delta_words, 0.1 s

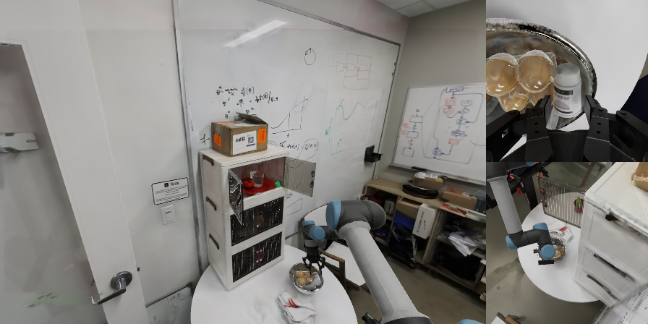R 428 1003 913, 7 87 -49, 97 -17 -16, 42. Camera 1107, 0 31 95, 100 1 0

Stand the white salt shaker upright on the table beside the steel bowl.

R down 6 near 3 tipaway 0 open 1
